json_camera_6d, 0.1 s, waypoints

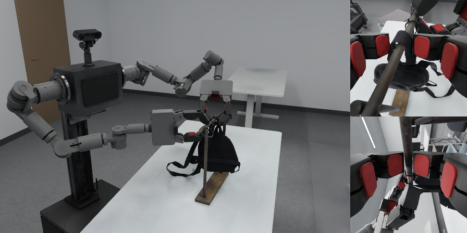R 169 43 1529, 100 -4 5, 2 92 38, 2. L 195 31 1599, -17 79 -59, -97 -3 24, 17. Base. Camera 953, 0 -94 -34
{"right": {"position": [0.169, 0.043, 1.529], "rotation": [0.063, 0.382, -0.922, 0.022, 0.923, 0.384], "gripper": 0.002}, "left": {"position": [0.195, 0.031, 1.599], "rotation": [-0.174, -0.609, -0.774, -0.970, -0.029, 0.241], "gripper": 0.017}, "base": [0.000, 0.000, 0.000]}

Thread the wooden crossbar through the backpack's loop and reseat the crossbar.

{"right": {"position": [0.169, 0.052, 1.530], "rotation": [0.059, 0.386, -0.921, 0.016, 0.922, 0.388], "gripper": 0.006}, "left": {"position": [0.195, 0.029, 1.596], "rotation": [-0.167, -0.608, -0.776, -0.972, -0.028, 0.232], "gripper": 0.090}, "base": [0.001, 0.000, 0.000]}
